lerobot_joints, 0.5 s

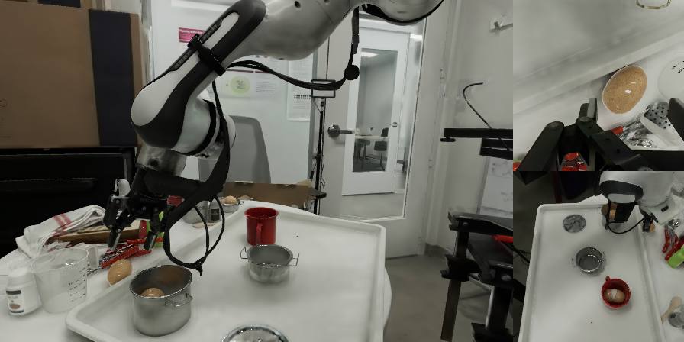R joints 2 68 4 -71 21 153 6, 790 102 76, 25 27 -93, 30 89 34, 69. Camera 350 485 331, 39 -90 -18, -92 -40 1
{"j1.pos": 2.0, "j2.pos": 68.0, "j3.pos": 4.1, "j4.pos": -70.5, "j5.pos": 21.1, "j6.pos": 152.9, "j7.pos": 5.8, "grip.pos": 79}

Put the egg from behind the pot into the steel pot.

{"j1.pos": 2.7, "j2.pos": 78.2, "j3.pos": 4.3, "j4.pos": -57.4, "j5.pos": 19.0, "j6.pos": 151.1, "j7.pos": 2.7, "grip.pos": 79}
